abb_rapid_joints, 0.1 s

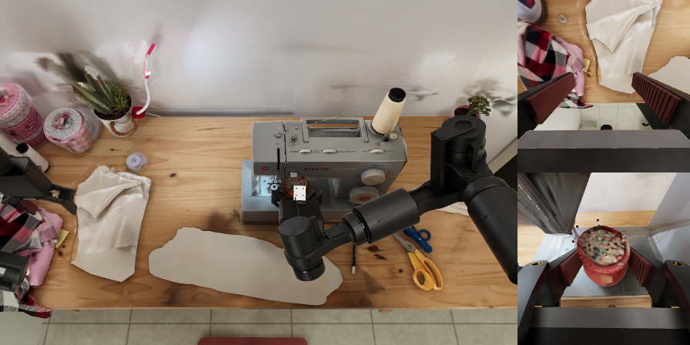R joints -22 76 9 -106 17 103 110, 475 -122 120, 77 -1 -64, -2 -100 0, 60. L joints 50 73 -96 -113 -47 143 -49, 369 463 191, -2 0 -100, 1 -100 0, 86. Camera 24 -28 1050, 47 0 -88, 1 -100 0
T_ROB_R: MoveAbsJ [-22.2,76.2,9.0,-105.9,16.9,103.0,110.4], vmax, fine, tool0;
T_ROB_R: g_MoveTo 59.7;
T_ROB_L: MoveAbsJ [50.5,72.6,-95.6,-112.6,-47.1,143.0,-49.2], vmax, fine, tool0;
T_ROB_L: g_MoveTo 85.6;

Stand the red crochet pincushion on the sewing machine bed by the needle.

T_ROB_R: MoveAbsJ [-21.7,76.4,8.3,-105.3,17.5,102.5,111.0], vmax, fine, tool0;
T_ROB_R: g_MoveTo 76.5;
